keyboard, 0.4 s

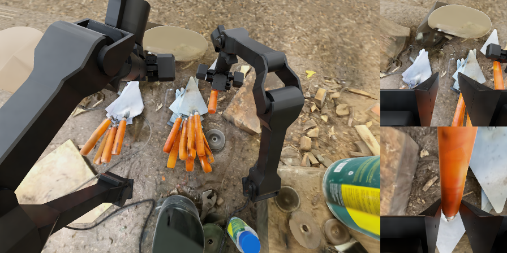R 139 601 360, 0 100 -4, -97 1 22, 22. L -118 378 265, -1 85 52, 100 -1 4, 30. Camera 695, 4 96 27, 100 -4 0

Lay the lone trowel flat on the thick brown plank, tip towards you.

R> d1 r7 s1 x22 L> x1
